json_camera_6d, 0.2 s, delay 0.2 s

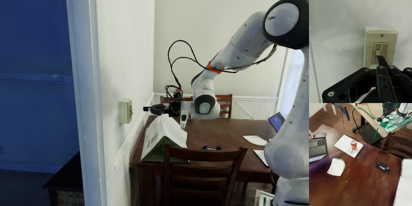R -43 29 843, -99 -3 12, 12 -25 96, 0. Camera 611, 2 -97 -23
{"arm": {"position": [-0.043, 0.029, 0.843], "rotation": [0.003, -0.968, -0.251, 0.124, -0.249, 0.961], "gripper": 0.000}}

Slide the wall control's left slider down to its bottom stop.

{"arm": {"position": [-0.085, 0.012, 0.850], "rotation": [0.019, -0.971, -0.238, 0.144, -0.233, 0.962], "gripper": 0.000}}
